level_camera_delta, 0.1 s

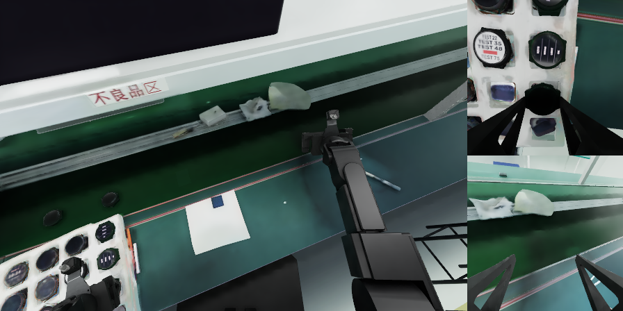R 294 519 386, 8 54 84, 99 -16 0, 99. L -324 576 -61, -12 97 22, 89 0 46, 55. Base. Camera 647, -1 86 50, 100 1 0

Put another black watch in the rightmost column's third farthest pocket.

L498505497499500501487 B500500500
